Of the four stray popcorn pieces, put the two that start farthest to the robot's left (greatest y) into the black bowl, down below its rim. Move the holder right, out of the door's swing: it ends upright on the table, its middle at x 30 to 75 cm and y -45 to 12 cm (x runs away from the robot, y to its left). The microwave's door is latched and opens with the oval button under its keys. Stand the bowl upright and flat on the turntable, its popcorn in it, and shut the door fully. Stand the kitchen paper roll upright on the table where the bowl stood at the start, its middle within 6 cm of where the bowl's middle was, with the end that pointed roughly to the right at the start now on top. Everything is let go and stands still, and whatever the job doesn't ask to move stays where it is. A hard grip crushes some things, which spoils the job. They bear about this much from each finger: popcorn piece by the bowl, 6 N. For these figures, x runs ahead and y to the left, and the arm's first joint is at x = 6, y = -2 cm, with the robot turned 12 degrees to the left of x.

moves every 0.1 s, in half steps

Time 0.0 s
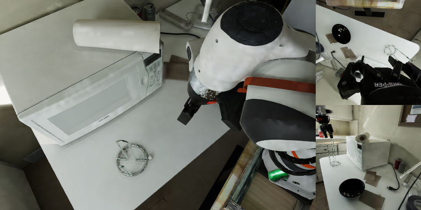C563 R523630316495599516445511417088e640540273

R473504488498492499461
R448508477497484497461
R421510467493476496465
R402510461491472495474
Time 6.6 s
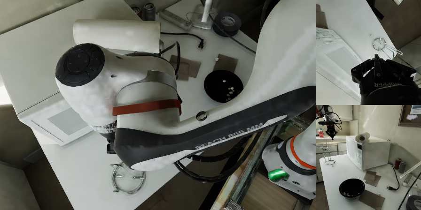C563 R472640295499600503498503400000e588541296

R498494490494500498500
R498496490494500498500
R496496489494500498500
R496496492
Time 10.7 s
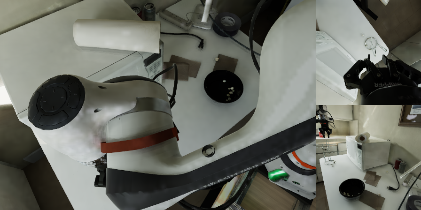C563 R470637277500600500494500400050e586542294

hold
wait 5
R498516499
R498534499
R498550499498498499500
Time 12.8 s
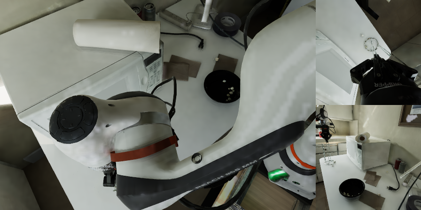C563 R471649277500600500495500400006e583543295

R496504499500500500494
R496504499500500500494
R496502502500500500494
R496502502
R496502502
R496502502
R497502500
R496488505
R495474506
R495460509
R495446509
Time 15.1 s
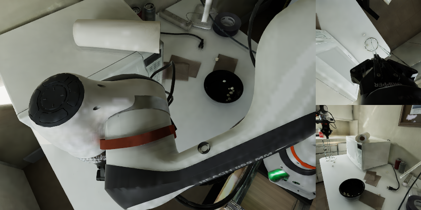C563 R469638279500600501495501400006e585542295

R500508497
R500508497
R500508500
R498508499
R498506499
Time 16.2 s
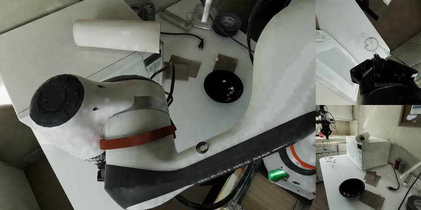C563 R470639279501600500495500400006e585542295

R543492539499508502494
R546490542499506502494
R560482553502508504494
R570478557502510504494
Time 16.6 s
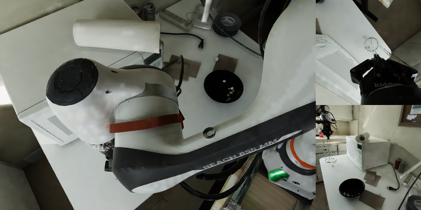C563 R475639284502600498491499400006e590540295

R580478563505510504494
R568480553505508504494
R570480554503508505494
R571480555503510505494
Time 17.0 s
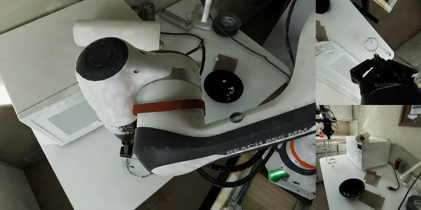C563 R484637292502600499486499401006e599538292

R578480563502512504494
R565484553502510504494
R567482554502510504494
R571482555502510504494
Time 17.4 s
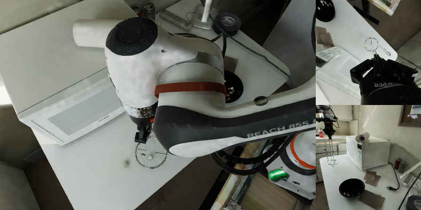C563 R493635300502600499481499402006e607536289

R579480562502510504494
R565482550502508504494
R570480551502508504494
R574480552502510504494
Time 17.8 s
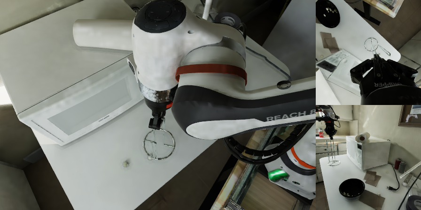C563 R501634308501600499476500403006e615535287

R581478559502512504494
R568480547502510501494
R572480548502508501494
R576480549500510500494
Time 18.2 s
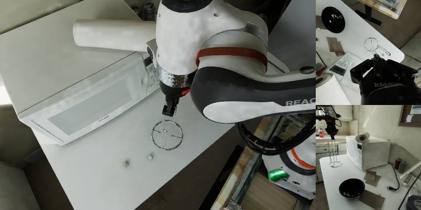C563 R510632316500600500471500404006e622536284

R584480555500510500494
R569482545499508502494
R572482545499508502494
R575482548499510502494
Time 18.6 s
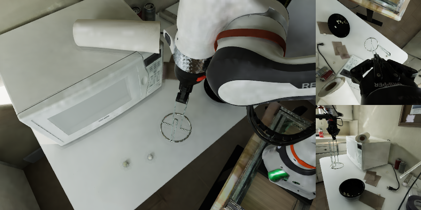C563 R518631323500600500467500406006e628536281

R583482554500510500494
R569482545500508500494
R572482548502508501494
R575484551503508500494
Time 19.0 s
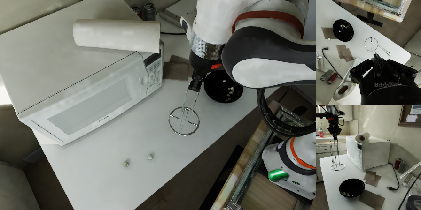C563 R528629331499600499462499408006e633538278

R584484558503510500494
R572486551504508498494
R575486553504506498494
R578486556504506498494
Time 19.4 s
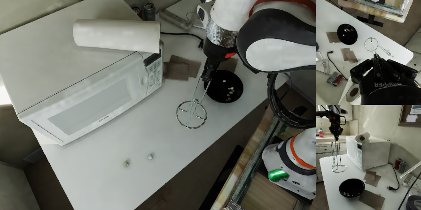C563 R537628338498600498457498410006e638539276

R588486564504508495494
R575486553504506495494
R575488553504506495494
R578488556504508498494
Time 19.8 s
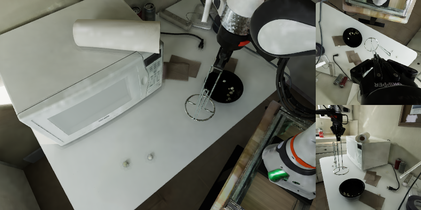C563 R546627346499600498453498412006e640540274

R586488562504508498494
R574490552503506497494
R575490551503506497494
R578490553504506495494
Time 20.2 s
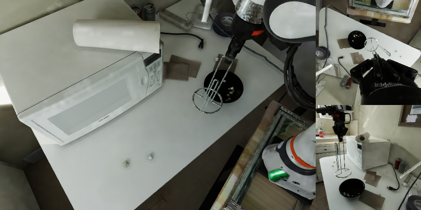C563 R554626353498600498450498414006e642541272

R586490560504508495494
R574490549504506495494
R575490551503506497494
R578490553503506497494
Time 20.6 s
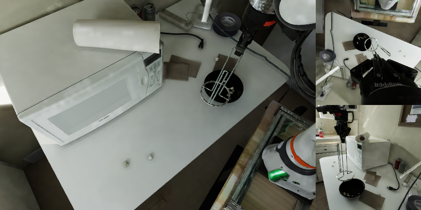C563 R564625361498600499445498416006e642541271

R586490560501508496494
R571490549501506496494
R571488552502506494494
R574486558502506494494
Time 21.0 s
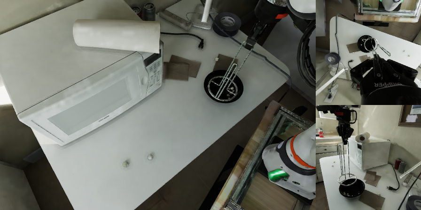C563 R574626368498600499442498419006e643542270

R582484567502508494494
R569484558501506496494
R569486561500506494494
R571486565501508493494
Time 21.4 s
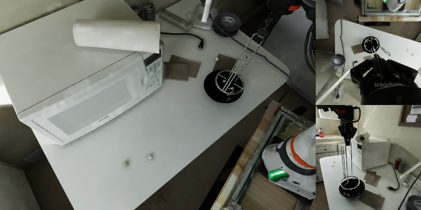C563 R583624375497600500438498421006e642542270

R580488573501508493494
R568490563499506492494
R571492565498506493494
R574496568499506492494
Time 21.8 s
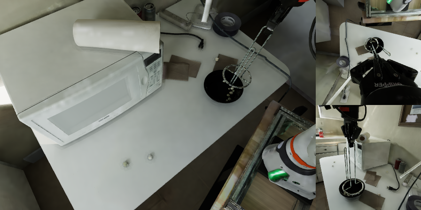C563 R592624382497600500435498424006e641540273

R583498575501508493494
R569498564501506493494
R569506567501506493494
R570516572501504493494
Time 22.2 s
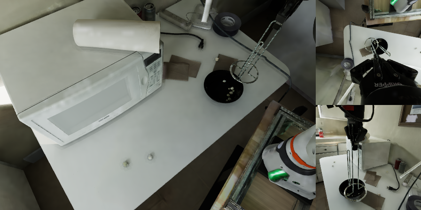C563 R601625389497600499432497427006e639539276

R577524579501504493494
R565522568501504493494
R567530567502504491494
R565538566502502491494
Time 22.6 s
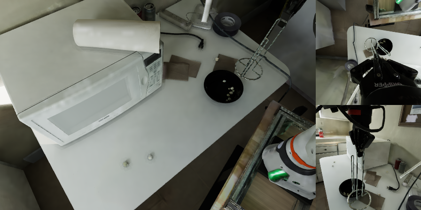C563 R609629396497600499430497429006e636538282

R571546571504502493494
R560536559501500493494
R562540560501500493494
R560544562501502493494
